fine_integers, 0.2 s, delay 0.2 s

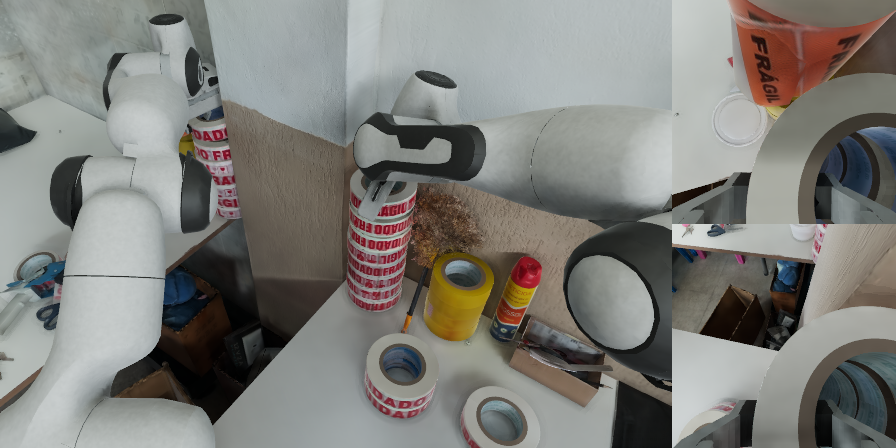R 561 96 329, 4 29 -96, 99 -14 0, 33. L 762 607 325, 20 9 -98, 82 -57 11, 36. Camera -126 -6 873, 73 19 -66, 26 -97 0
56073,9609,32893,-22065,-19227,-3288,3315,76236,60708,32478,27482,14547,3462,3619

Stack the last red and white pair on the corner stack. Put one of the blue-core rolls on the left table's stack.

56135,9669,31493,-22075,-19220,-3237,7244,76432,60634,30869,27496,14549,3559,7512
